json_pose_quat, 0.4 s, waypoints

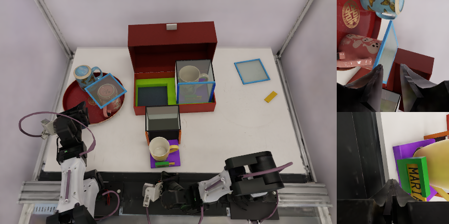R 70 47 19, 59 64 -48, 70 -12 70, 0. L 297 370 175, 89 30 -34, 33 9 94, 28. Camera -174 9 981, 49 2 -87, 1 -100 -1
{"right": {"position": [0.070, 0.047, 0.019], "rotation": [0.025, 0.551, 0.662, 0.508], "gripper": 0.000}, "left": {"position": [0.297, 0.370, 0.175], "rotation": [0.331, 0.483, 0.661, 0.469], "gripper": 0.028}}

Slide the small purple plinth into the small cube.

{"right": {"position": [0.072, 0.045, 0.021], "rotation": [0.031, 0.552, 0.656, 0.514]}, "left": {"position": [0.301, 0.368, 0.183], "rotation": [0.347, 0.480, 0.651, 0.475]}}
